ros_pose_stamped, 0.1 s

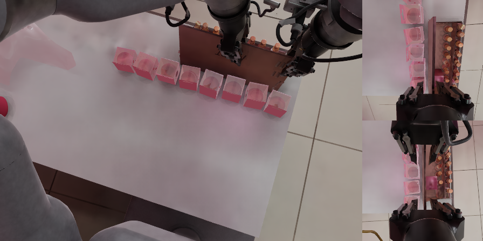R 464 -71 148, -3 14 -99, 100 0 -3, 28. L 462 22 141, -4 -27 -96, 100 0 -4, 29. Camera 146 36 850, 20 9 -98, 31 -95 -2
right_pose: {position: {x: 0.4636, y: -0.0707, z: 0.1476}, orientation: {x: -0.704, y: -0.706, z: -0.040, w: 0.061}}
right_gripper: {position: 0.0283}
left_pose: {position: {x: 0.4621, y: 0.0225, z: 0.1412}, orientation: {x: 0.700, y: 0.701, z: -0.108, w: 0.082}}
left_gripper: {position: 0.0286}

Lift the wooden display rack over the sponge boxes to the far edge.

right_pose: {position: {x: 0.4641, y: -0.0712, z: 0.1783}, orientation: {x: -0.705, y: -0.706, z: -0.040, w: 0.061}}
right_gripper: {position: 0.0557}
left_pose: {position: {x: 0.4632, y: 0.0230, z: 0.1715}, orientation: {x: 0.700, y: 0.701, z: -0.108, w: 0.082}}
left_gripper: {position: 0.0553}
